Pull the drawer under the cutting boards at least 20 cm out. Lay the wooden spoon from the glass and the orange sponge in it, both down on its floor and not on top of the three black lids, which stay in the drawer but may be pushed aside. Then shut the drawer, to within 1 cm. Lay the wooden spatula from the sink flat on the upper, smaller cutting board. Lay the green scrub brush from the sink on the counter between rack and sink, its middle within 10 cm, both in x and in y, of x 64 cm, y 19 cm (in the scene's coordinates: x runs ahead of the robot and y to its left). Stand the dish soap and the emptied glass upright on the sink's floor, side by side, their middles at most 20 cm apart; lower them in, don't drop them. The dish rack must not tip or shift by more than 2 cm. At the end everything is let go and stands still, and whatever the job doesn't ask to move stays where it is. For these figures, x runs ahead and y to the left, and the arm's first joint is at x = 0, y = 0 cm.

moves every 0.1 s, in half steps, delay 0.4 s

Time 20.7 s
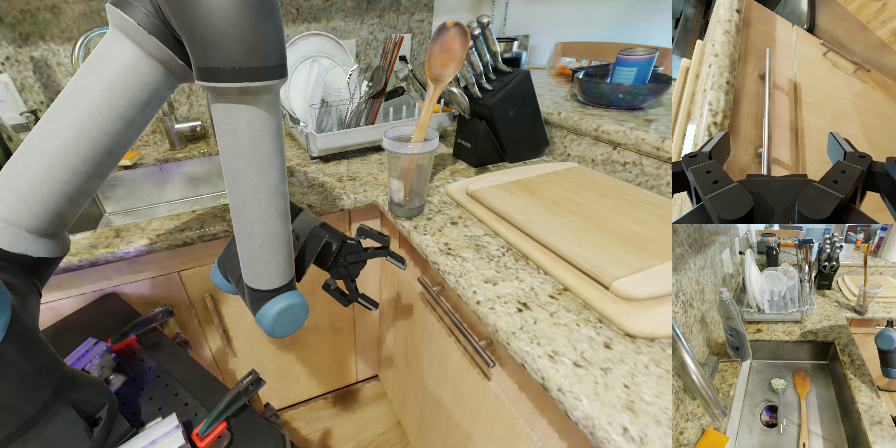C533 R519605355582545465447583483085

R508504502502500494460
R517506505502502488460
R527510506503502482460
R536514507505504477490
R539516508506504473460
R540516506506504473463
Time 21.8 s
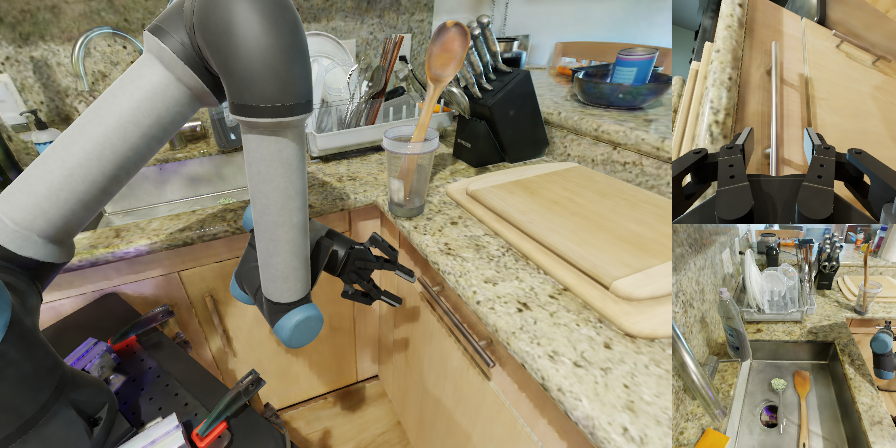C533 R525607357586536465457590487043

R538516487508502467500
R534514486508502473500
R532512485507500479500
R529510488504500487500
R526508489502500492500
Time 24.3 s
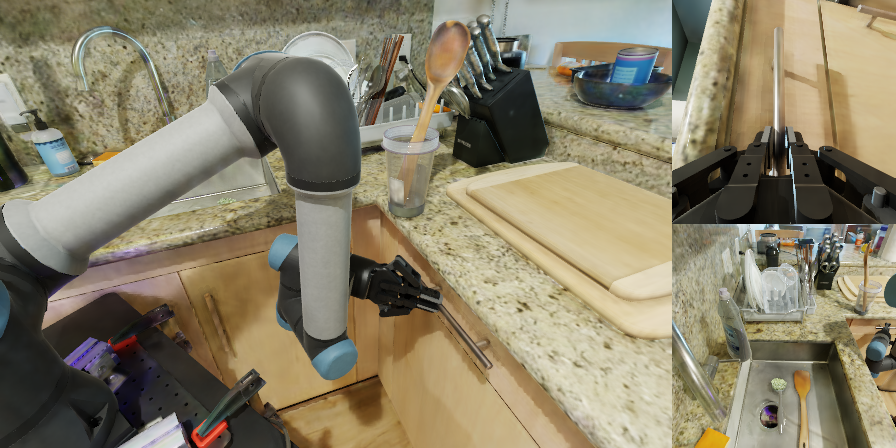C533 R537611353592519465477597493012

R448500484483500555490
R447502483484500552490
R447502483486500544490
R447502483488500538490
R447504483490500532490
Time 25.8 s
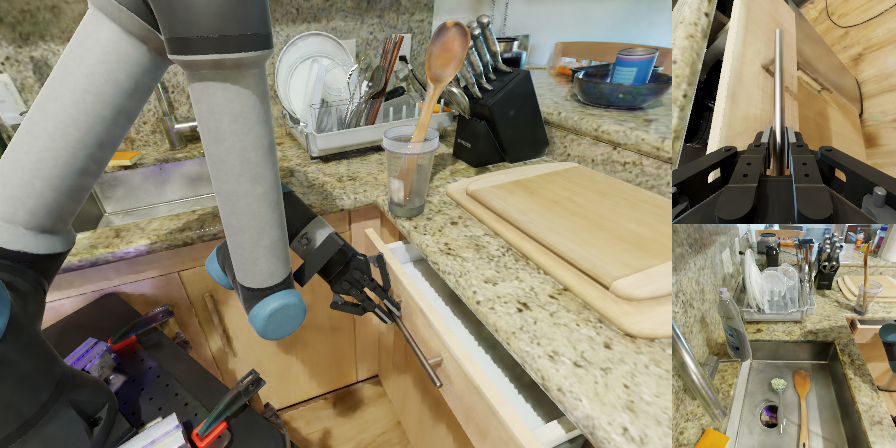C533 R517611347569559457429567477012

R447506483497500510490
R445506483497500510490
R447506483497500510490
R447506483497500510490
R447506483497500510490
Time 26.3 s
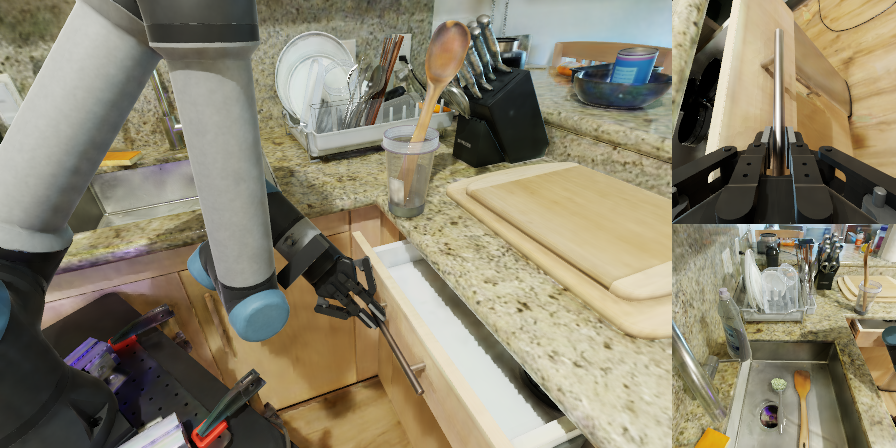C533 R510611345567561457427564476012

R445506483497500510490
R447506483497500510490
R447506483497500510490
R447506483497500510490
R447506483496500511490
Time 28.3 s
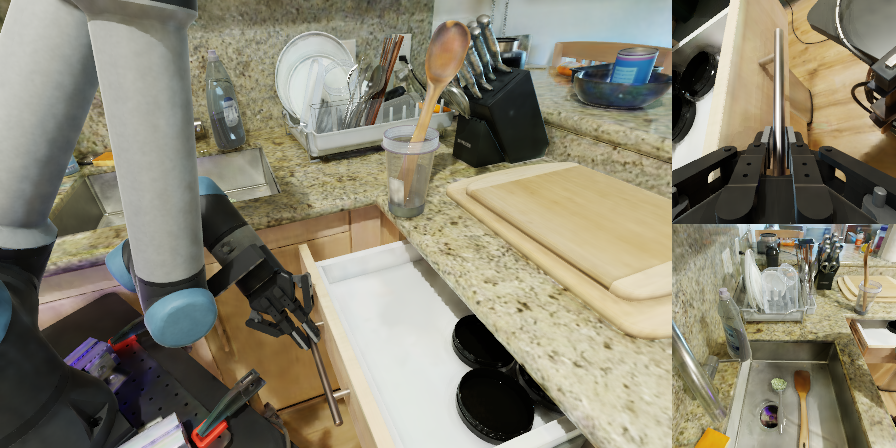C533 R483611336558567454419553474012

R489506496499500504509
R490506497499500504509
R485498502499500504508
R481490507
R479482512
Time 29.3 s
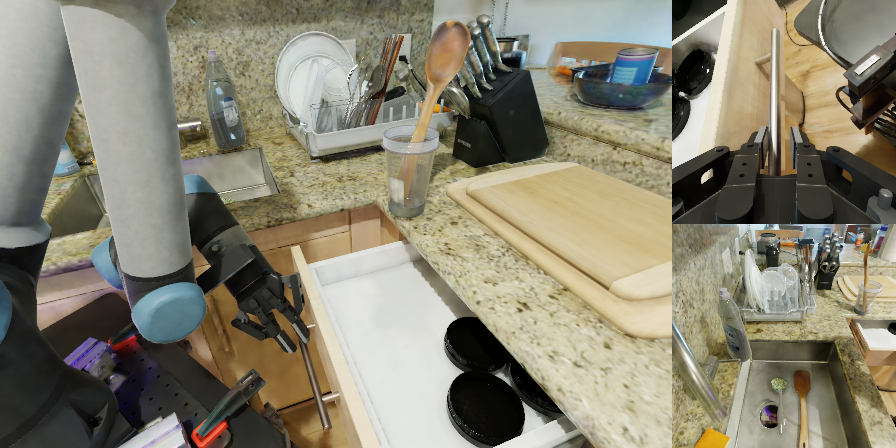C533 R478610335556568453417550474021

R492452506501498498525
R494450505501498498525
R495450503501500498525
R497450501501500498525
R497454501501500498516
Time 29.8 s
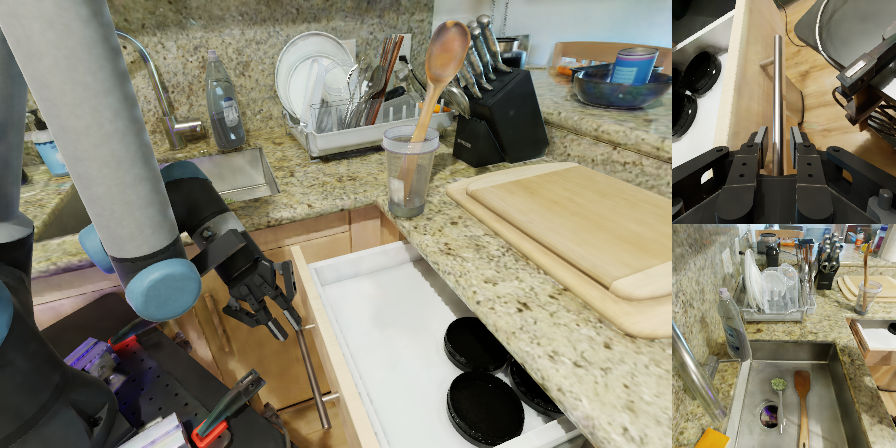C533 R476605338556568453417549474021

R499458502
R501468503
R501478503
R501486503
R501490503
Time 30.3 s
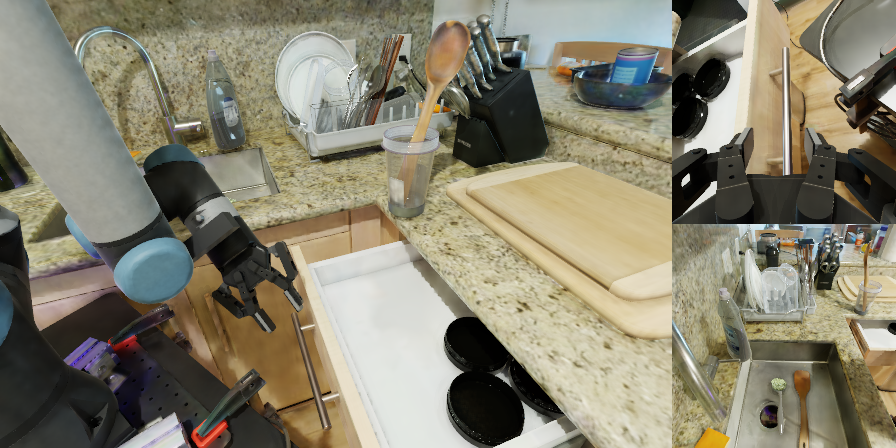C533 R475598338556568453417549474046

R501492503
R501494503
R504494501
R502496501
hold
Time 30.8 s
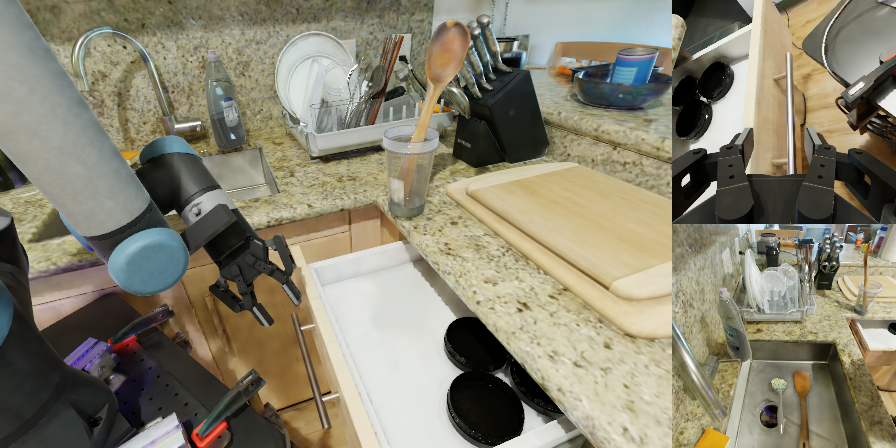C533 R475596338556568453417549474046

hold
hold
hold
hold
R502502501499500502500
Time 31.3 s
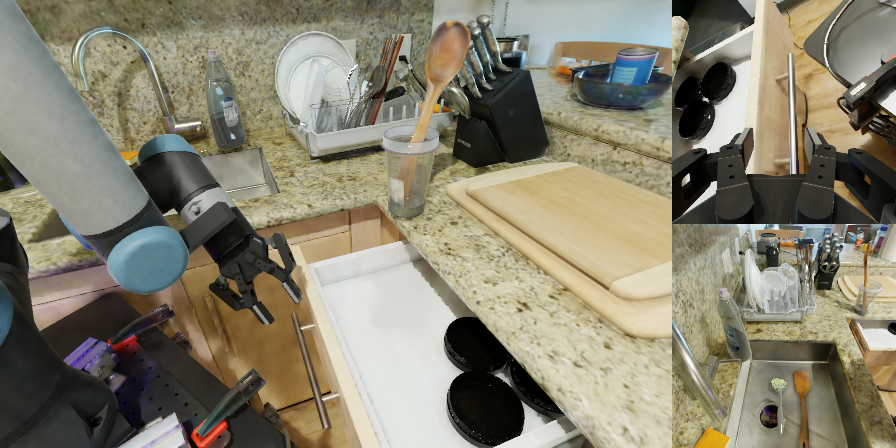C533 R475595338556568453418550474046

R505502506500496506500
R513502512502492513500
R521502521504488520500
R531500529508482528500
R541494538510474535500
R549486545513466538500
R557474552515460538500
R566460556518452537500
R572444558521446534500
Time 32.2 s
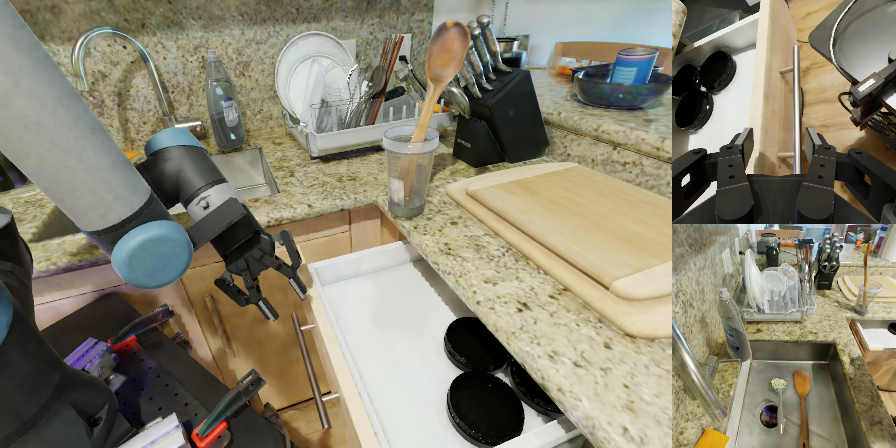C533 R477595340553573457416544470046

R578428560524440531500
R580412559524434524500
R581396555526430517500
R579380550527428508500
R574370544525428501500
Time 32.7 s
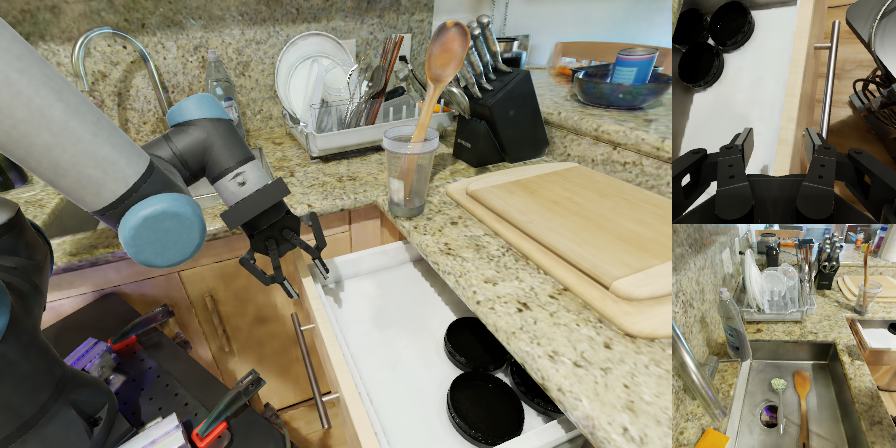C533 R486591348545585474416531455046

R568362536523430495500
R561360532521434488500
R553362525517438485500
R544370520516446482500
R536384513512454481500
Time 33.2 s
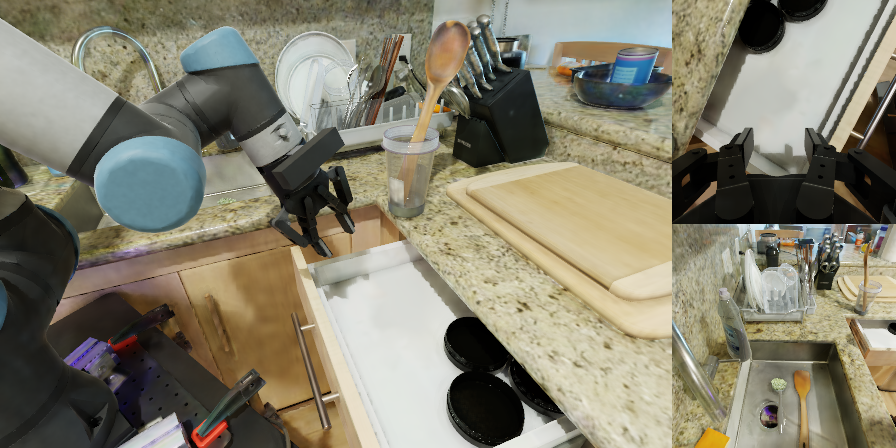C533 R498576357542591502434531431046

R526404510510462482500
R517430505508472488500
R511454504505482491500
R506474502504490495500
R504486501
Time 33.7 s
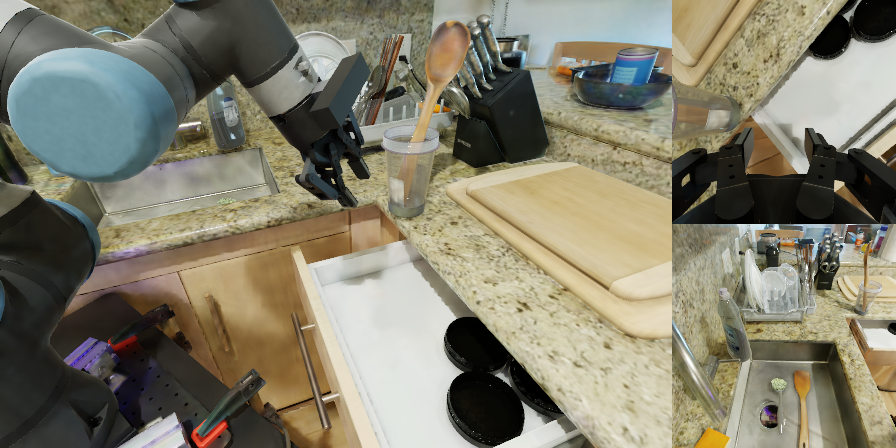C533 R505556360545586523461542418046

R503492499
R501496498
hold
hold
hold
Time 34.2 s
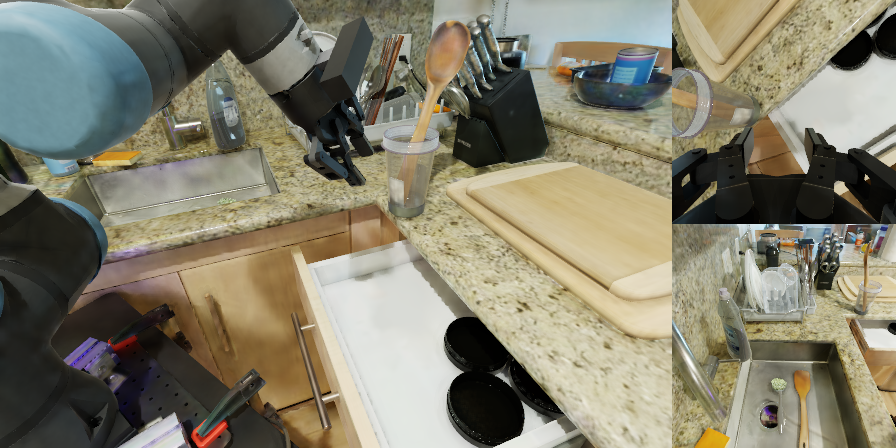C533 R507549361546584530471546416046

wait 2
R505500506500498500500
R519494519502488494500
R539488537505474485500
R561480559506458473500
R580472580510442461500
R596466595510428449500
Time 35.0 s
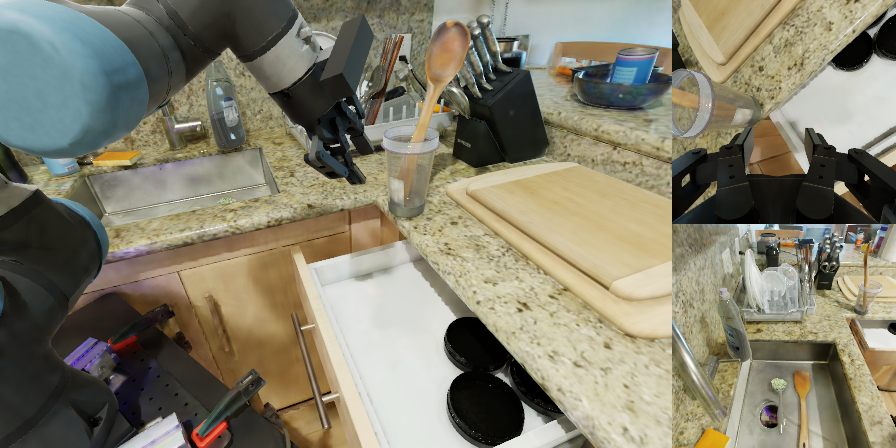C533 R507548361546583530472546416046

R604462604509416438500
R602460608508410427500
R595460603507408418500
R583464597507410412500
R567470586505414409500
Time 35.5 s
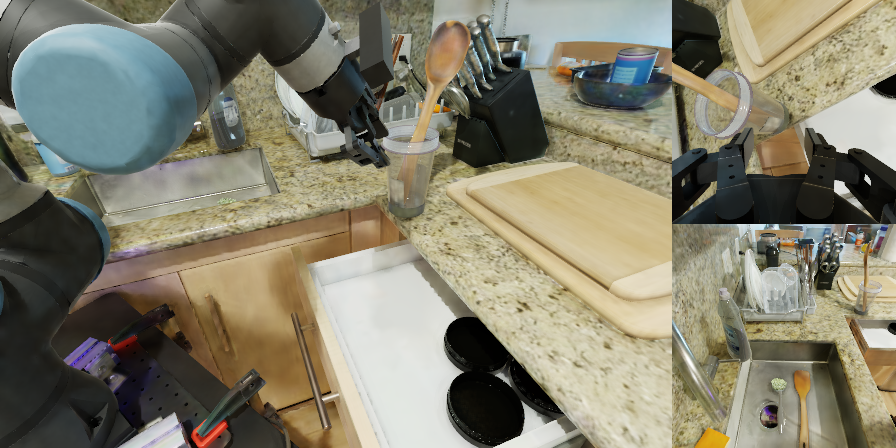C533 R517545370549575545499552415046

R550476574505422411500
R536484559503432417500
R521492546503446430500
R513498531502460446500
R507502519503476465500
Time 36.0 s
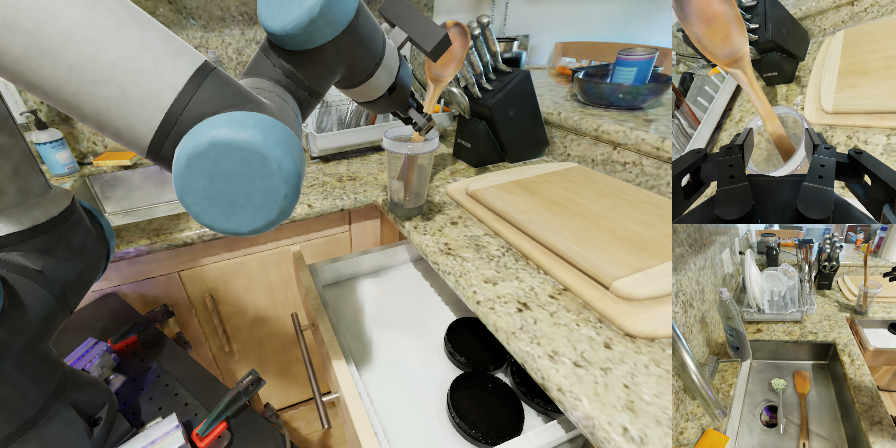C533 R531539386548551571557543430046

R503504511500486479500
R501504504501494490500
R501504503
R501504503
hold
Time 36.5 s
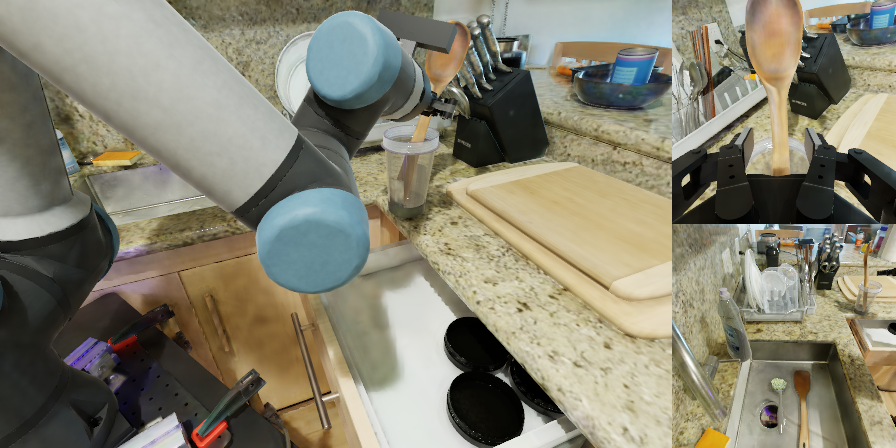C533 R534537392542534584584519450046

hold
hold
hold
hold
hold
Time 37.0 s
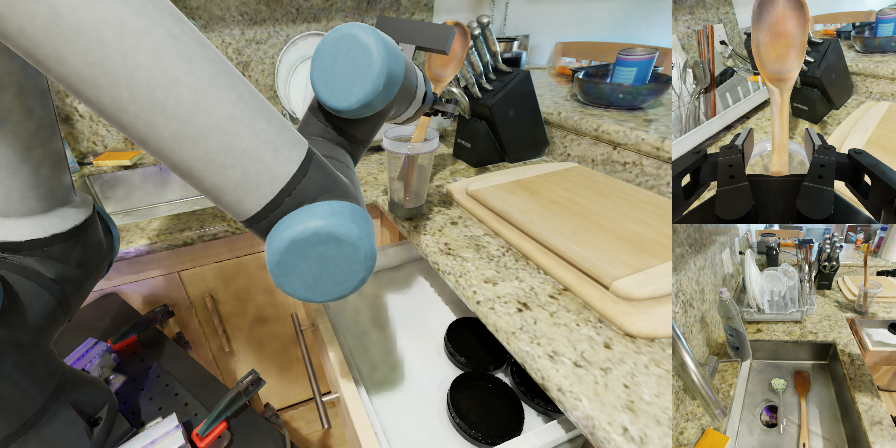C533 R534537393541533585586516452046

R504502508499498502500
R508506515
R513508525500496500500
R516512530
R518514535500494500500
R520514538
R519516540
R519516540
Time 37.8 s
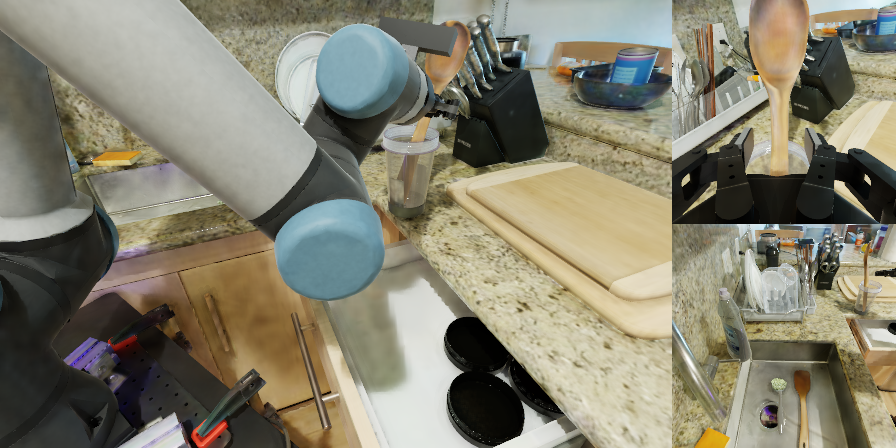C533 R535538395540533585586517452046

R519516540
R519516540
R519514540
R517514539
R514512534
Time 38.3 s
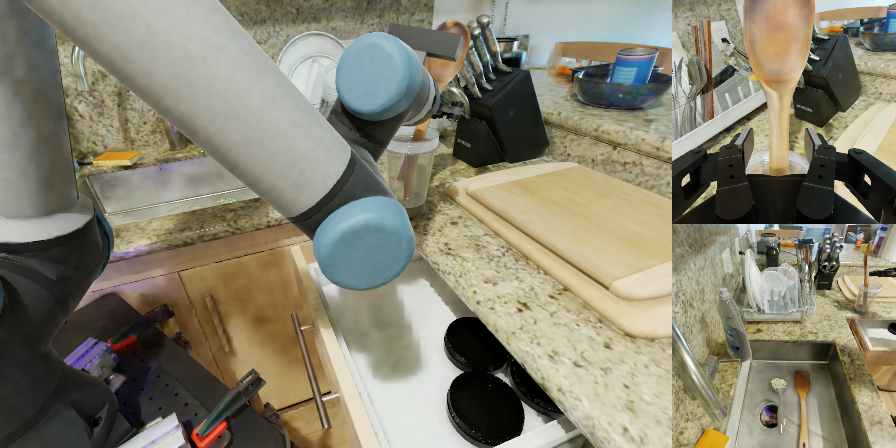C533 R538540400539533586587517454046

R513512531
R510508522500498500460
R506506514500498500460
R504504508500498500460
R501502504
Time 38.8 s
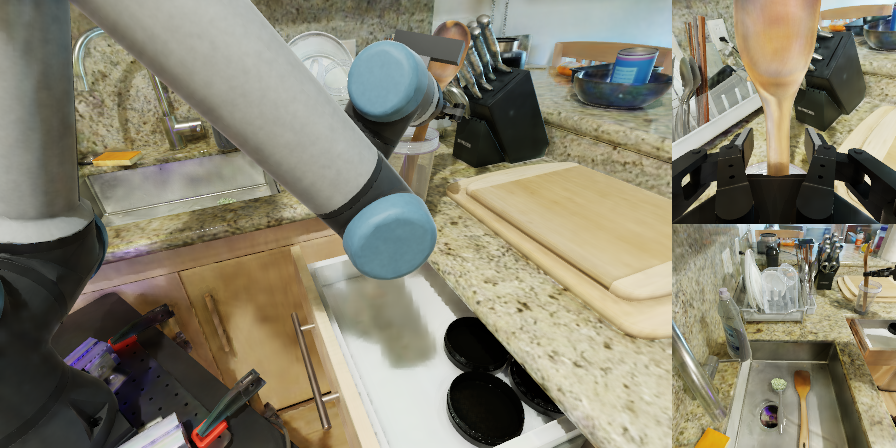C533 R541542405539533586587517454046

R499502502500500500463
R499502502500500500478
R499502502498500499478
R500502500498500499478
R500494500
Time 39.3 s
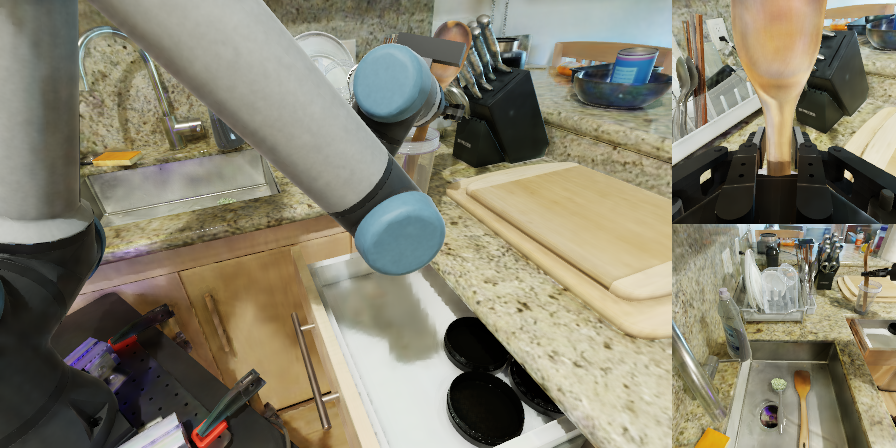C533 R542543407538533586588517455023

R502486501
R504478501
R504468501
R506460502
R506456502
R506454502
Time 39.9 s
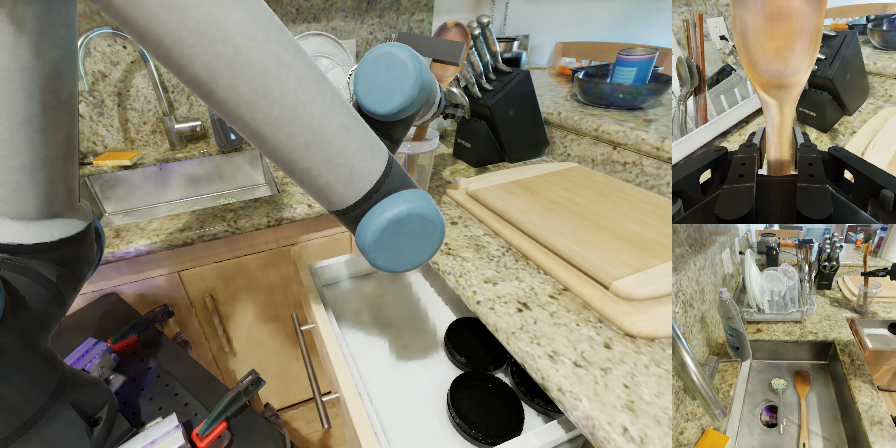C533 R542543408538534586588517455023

R506454502
R504458501
R504462501
R502472501
R502478501
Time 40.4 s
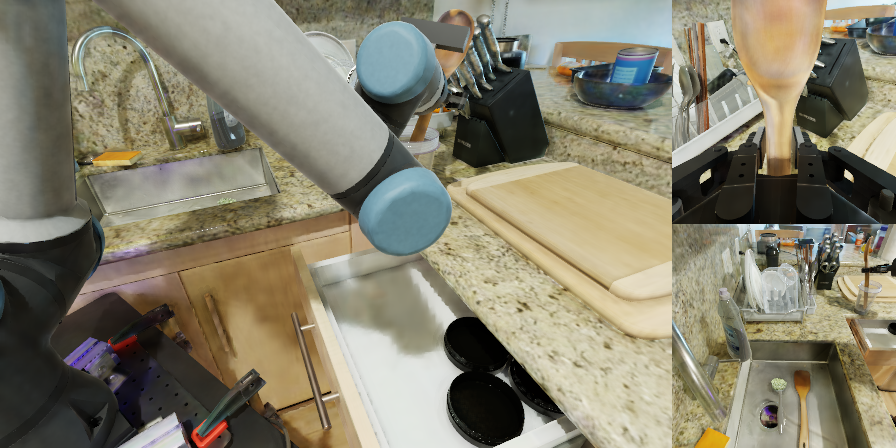C533 R543538408538534586588517455023

R501484498
R501488498
R501490498
R501490498
R501492498
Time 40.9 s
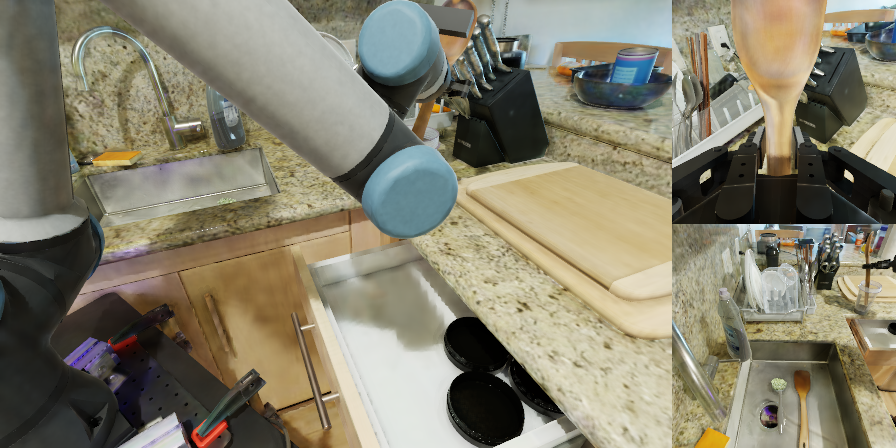C533 R543534409538534586588517455023

R501494498
R501496498
hold
hold
hold
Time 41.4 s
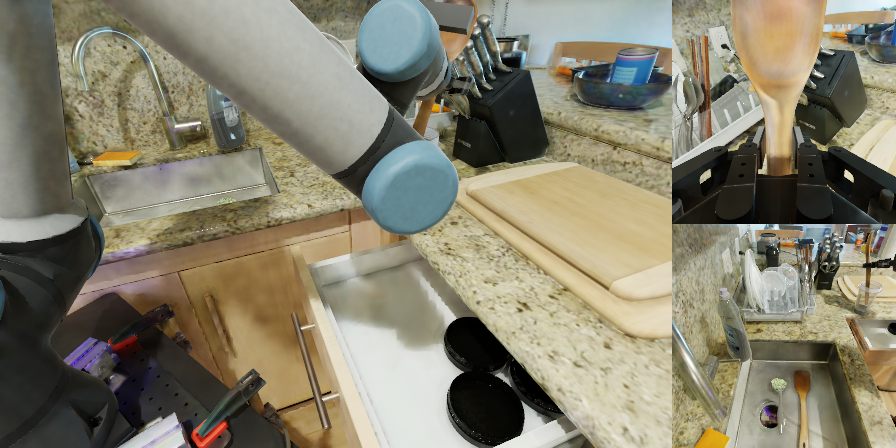C533 R543533409538534586588517455023

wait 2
R504488501
R513450506
R524392512
R531326516
R525266520
R509226519
R500278515
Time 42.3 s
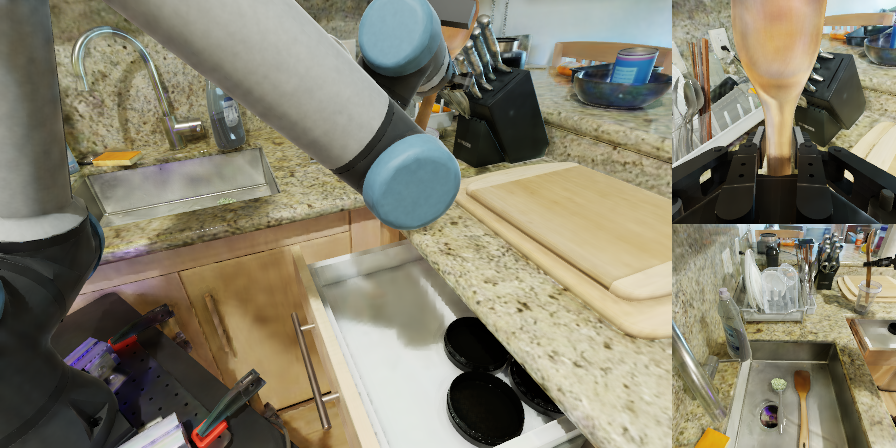C533 R544531408538534586588517455023

R482278511
R470298509
R467332506
R471378506
R480424504
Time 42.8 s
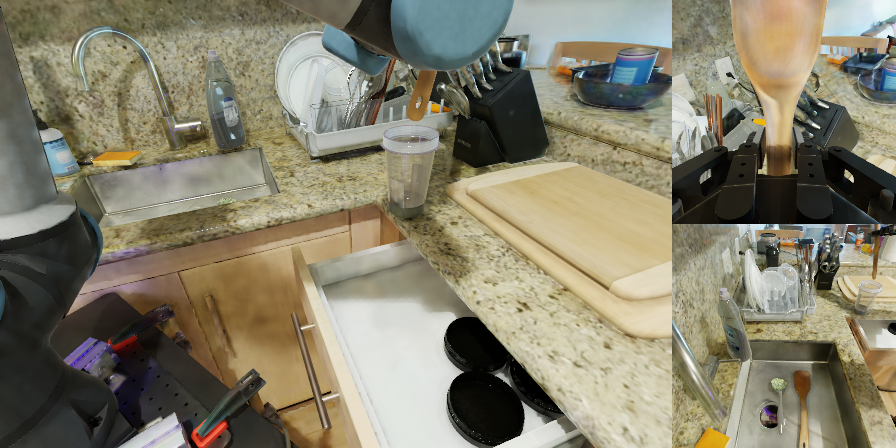C533 R548499410538534586587517454023

R486460504
R492480504
R494492505
R494496505
R496498505
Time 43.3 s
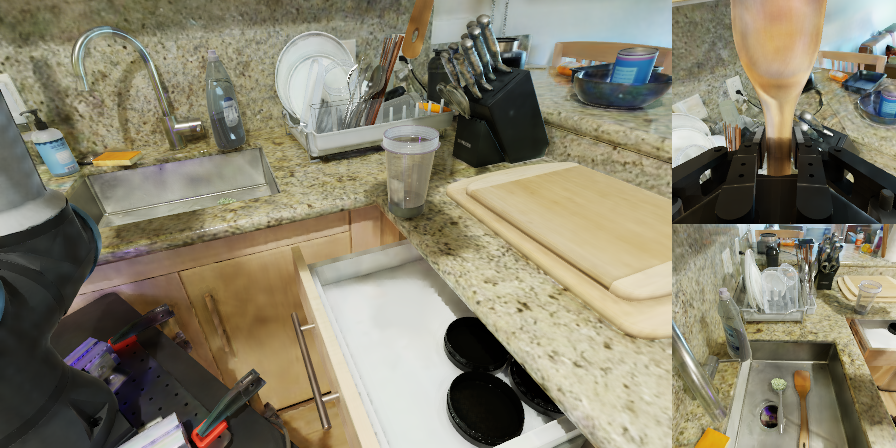C533 R545477411538534586587517454023

R497500503
hold
hold
hold
hold
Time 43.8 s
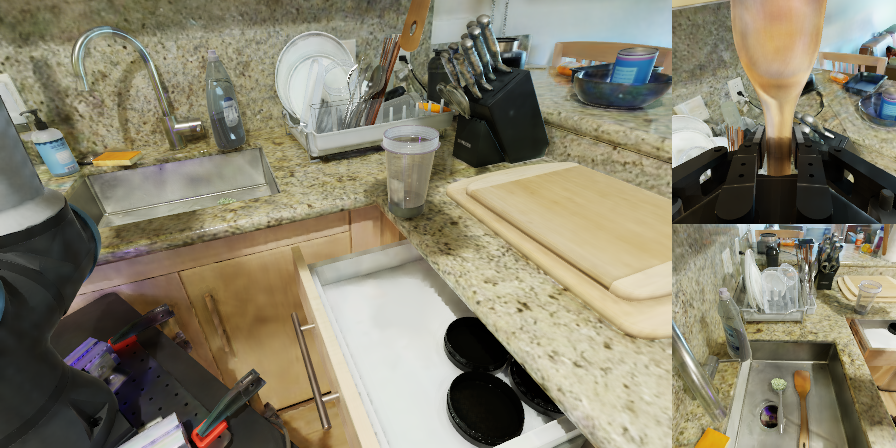C533 R544475411538534586588517455023

R503506497501502503490
R509524490500508513490
R519550479500516527490
R528584463497528543490
R536620444495540561490
R538656426494552578490
R533686408492564592490
R525714388491576602490
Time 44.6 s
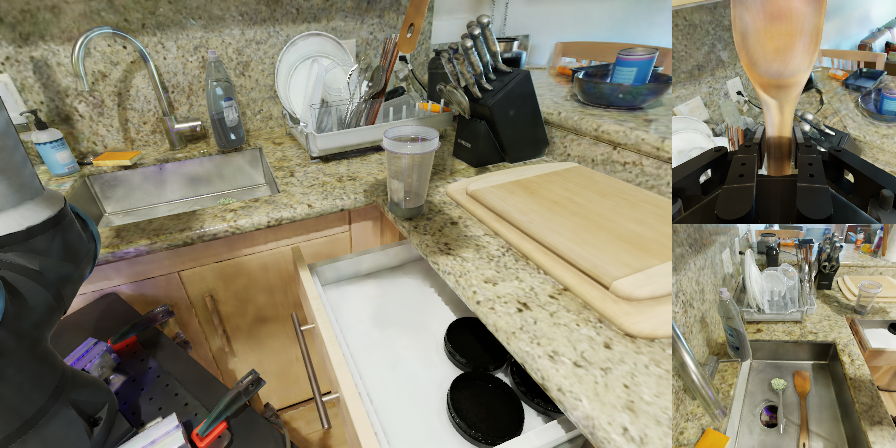C533 R544477411539535585586520452023

R509734371487586609490
R499686395488568584490
R482694383486574586490
R462700373483580589490
R441718354478590596490
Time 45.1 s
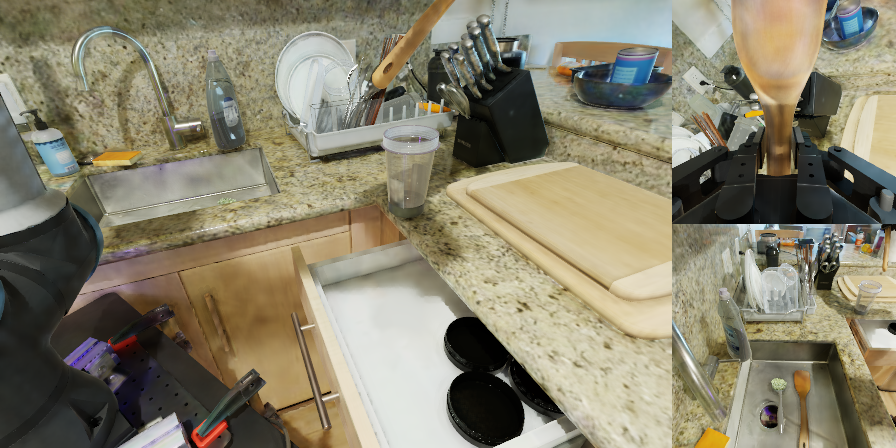C533 R549500400542555572555548432023

R447674381480572576490
R429676373476576576490
R412672367473578573490
R394674356468584576490
R379668351462586574490
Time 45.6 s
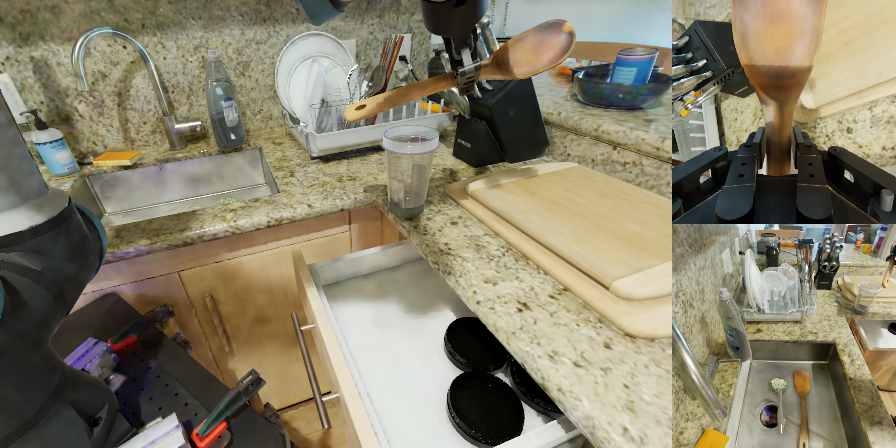C533 R547531382535579550497555416023

R372652355461584570490
R374632366460576561490
R384606384463564551490
R402582404468552540490
R425558430476538530490
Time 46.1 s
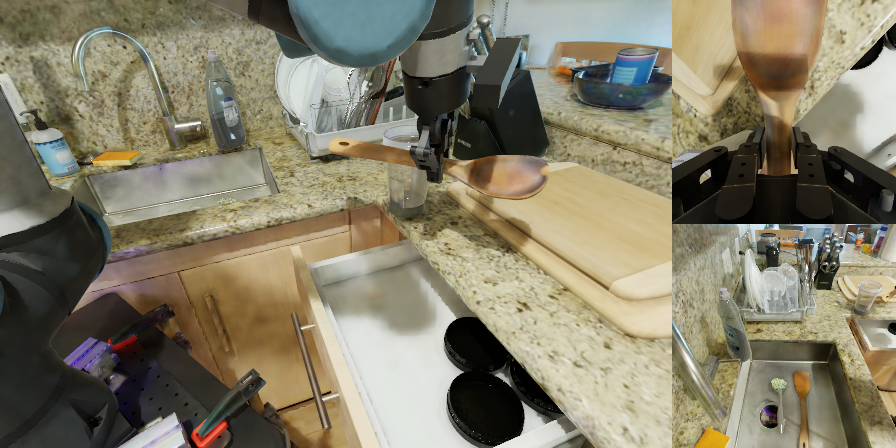C533 R533557362517595526445531422023

R452536453486524519490
R471522472492514512490
R484512484496508507490
R490508491
R494506494
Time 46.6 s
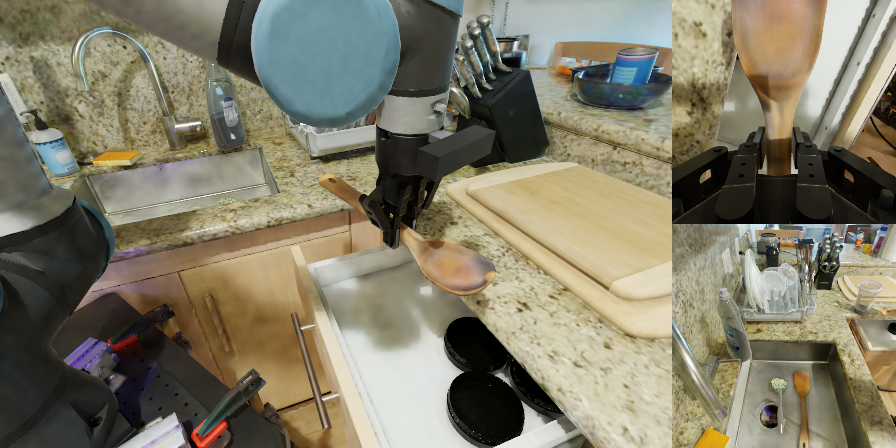C533 R518572346497600506419501442023

R495504494
R497504495
R499502497
hold
hold
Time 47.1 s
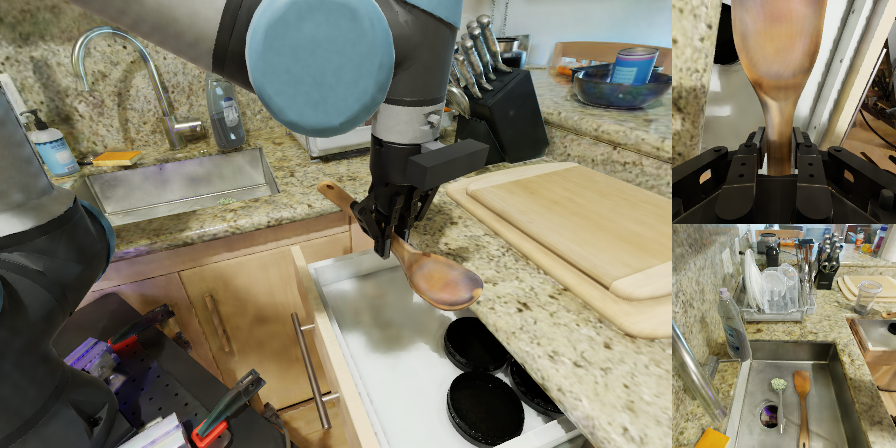C533 R515573344494600504416497445023

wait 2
R496528486494508506490
R483586453477528520490
R466640422462546534490
R460650414457550537490
R465620430464540528490
R475580452476526517490
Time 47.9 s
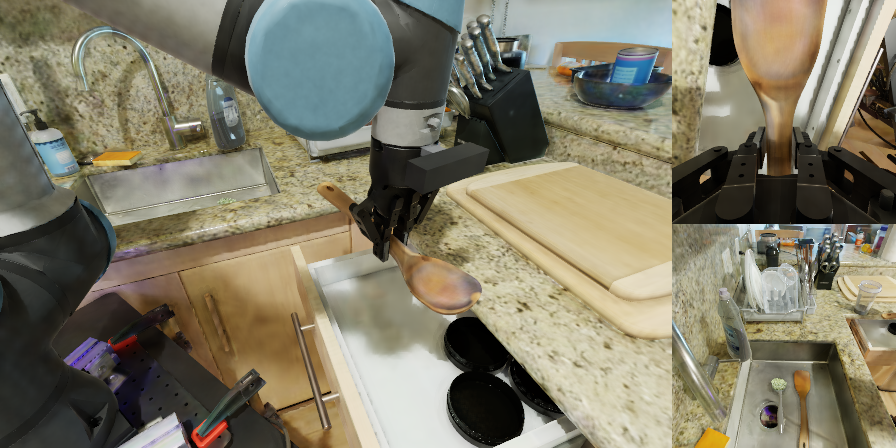C533 R515575343492600502415494448023

R485544474486514510490
R492522487492506504490
R497510495
R499506497
hold
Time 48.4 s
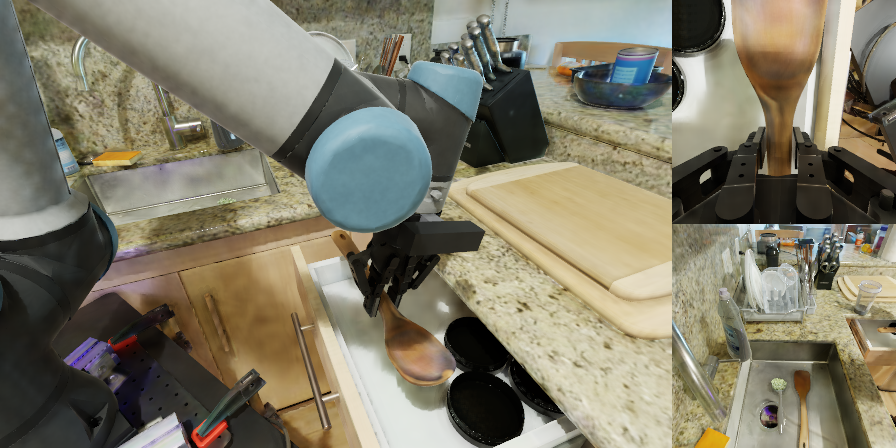C533 R510592333477597489409474468023

hold
hold
hold
hold
R499506502
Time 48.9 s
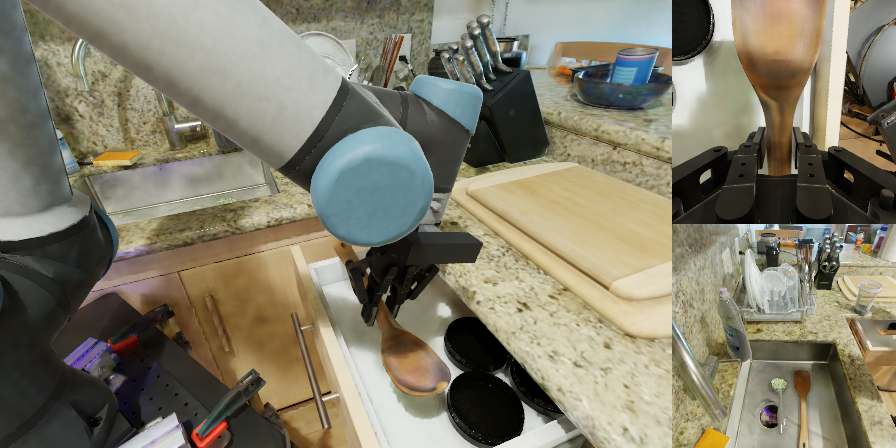C533 R509594332475596487409472470023

R499516502
R499526502
R499536502
R499542502
R500544500
R500546500
R500546500
R500546500
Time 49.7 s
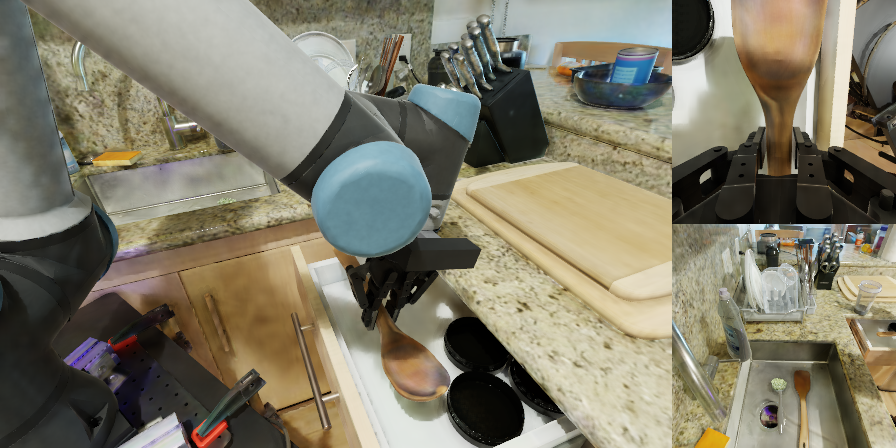C533 R509598332475596487409473470023

R500546500
R500546500
R500548500
R499548502
R499548502
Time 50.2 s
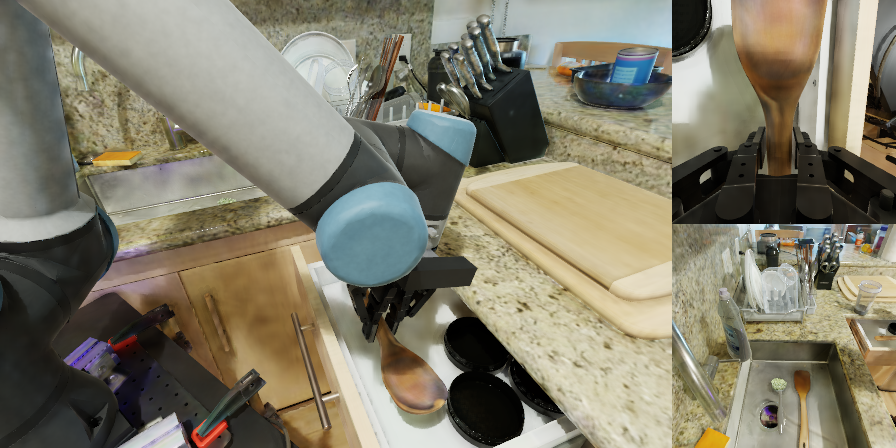C533 R510604332475596487409473470023

R499544502
R500540500
R500534500
R500530500
R500522500502500501514
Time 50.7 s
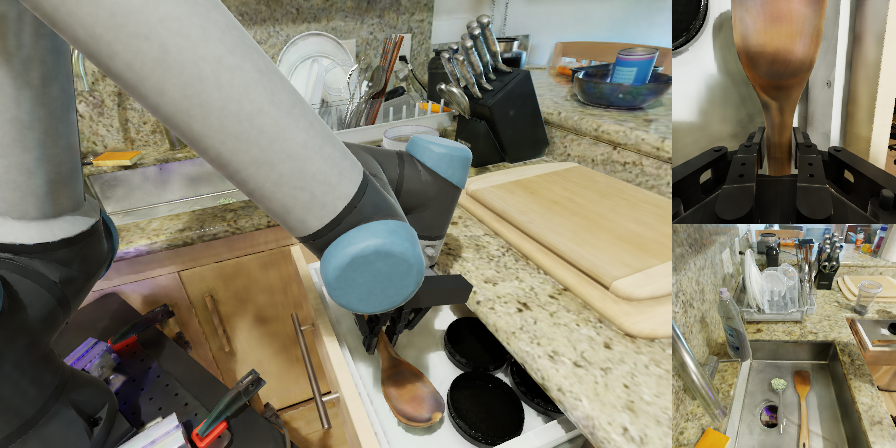C533 R510611332475596487409473470023

R500514500502500501512
R500508500502500501512
R500504500500500500512
R500502500500500500512
hold
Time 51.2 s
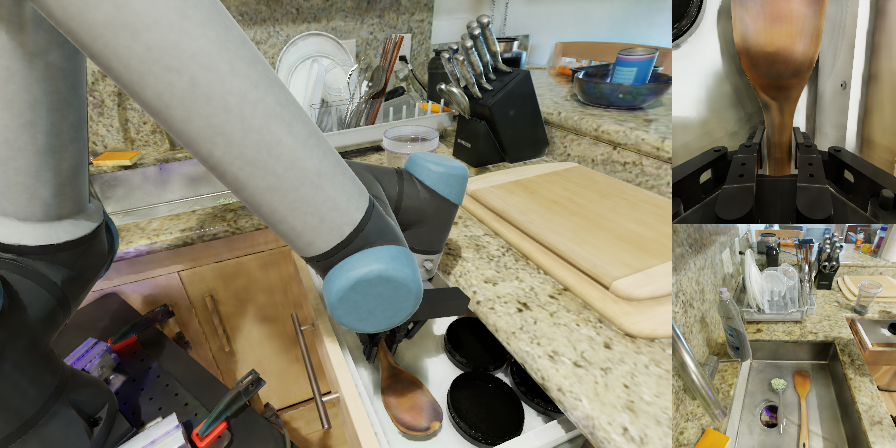C533 R510616332475596487409473470023

R500492500
R498482499
R498472499
R501462498
R503456499
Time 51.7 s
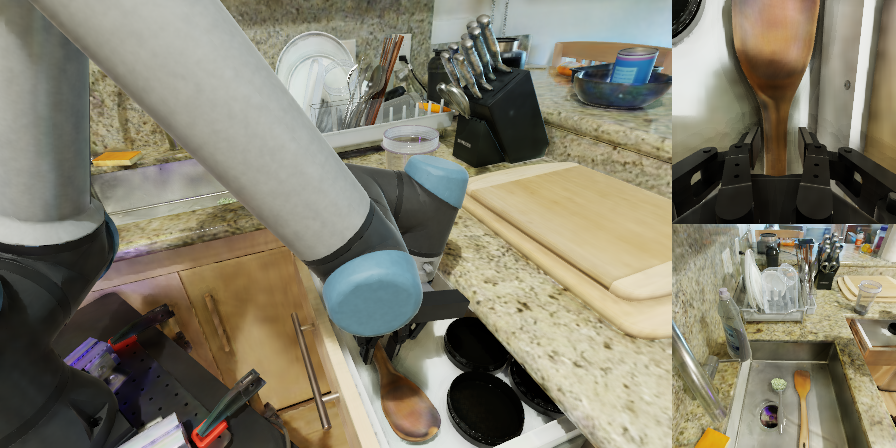C533 R510617332475596487409473470034

R504452499
R504450499
R504450499
R504450499
R504450499
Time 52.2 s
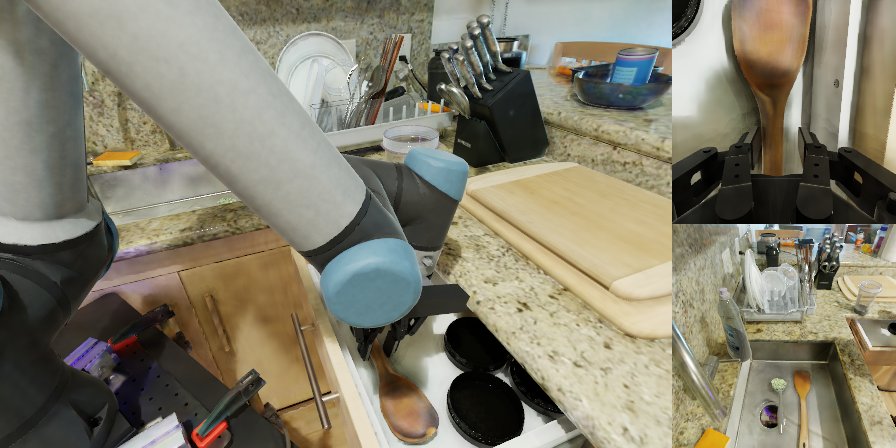C533 R509613332475596487409472470034

R506448500501500498540
R506448500501500498540
R506448500501500498540
R506448500500500500540
R504448501500500500540
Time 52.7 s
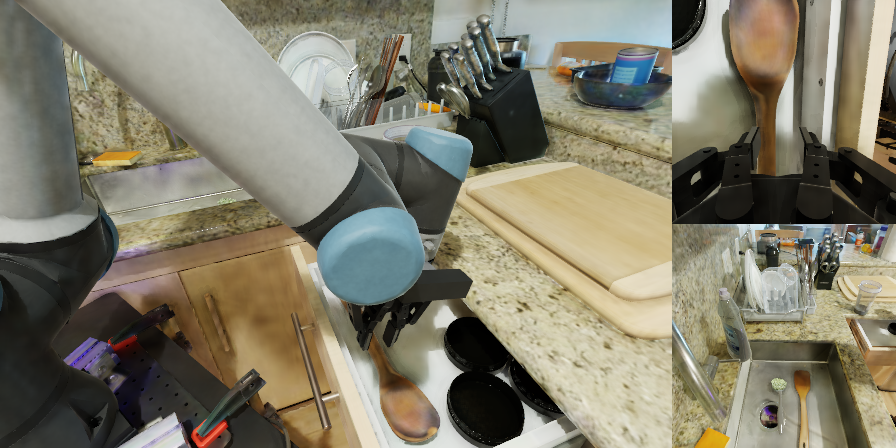C533 R509607332475596487409472470034

R504448501500500500526
R504452501501500498511
R504454501501500498511
R504466501501500498506
R504474499
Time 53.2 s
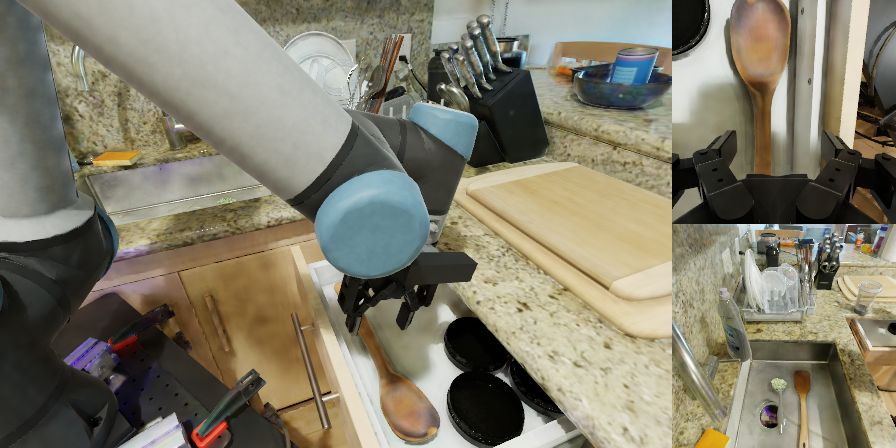C533 R509601332474596487409472470074

R504482499
R504486499
R504490499
R504490499
R504492501
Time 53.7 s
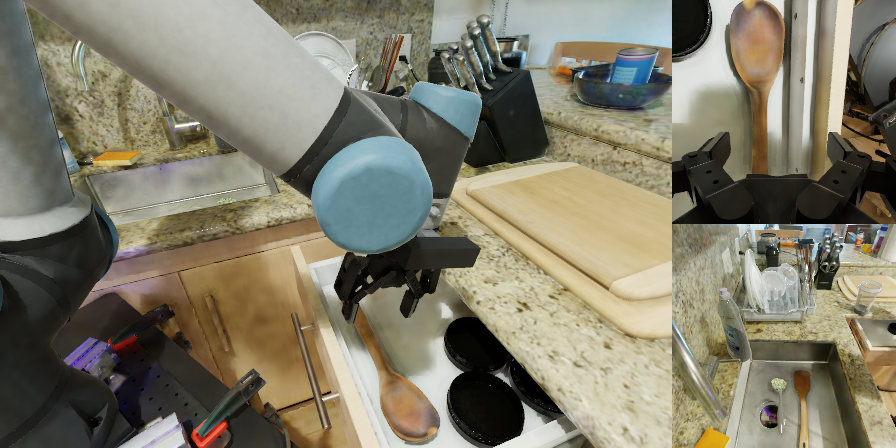C533 R509596332474596487409472470085

R504494501
hold
hold
hold
hold
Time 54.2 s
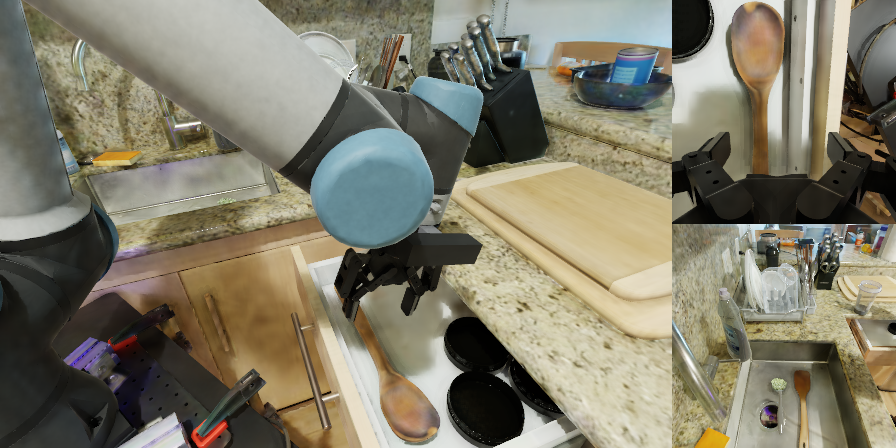C533 R509594332475596488409472470085

hold
R496502505500498500500
R491500520504490501500
R482498545508478500500
R468494576515460500500
R450490606523444501500
R433486634529426501500
R413482655535412503500
R391478673539398502500
